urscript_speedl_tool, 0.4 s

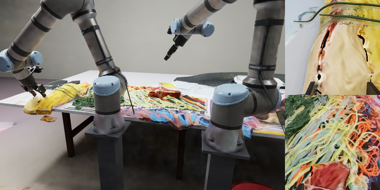R 148 148 1198, -55 82 16, 27 0 96, 88. L -642 362 1123, 15 87 48, 96 0 -29, 72. Camera 425, 0 31 95, 100 0 0

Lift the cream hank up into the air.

speedl(in_tool([0.000, 0.000, 0.000, 0.00, 0.00, 0.00]), a=5) # right
rq_move(0) # right
speedl(in_tool([-0.001, 0.000, 0.048, 0.00, 0.00, 0.00]), a=5) # left
rq_move(45) # left
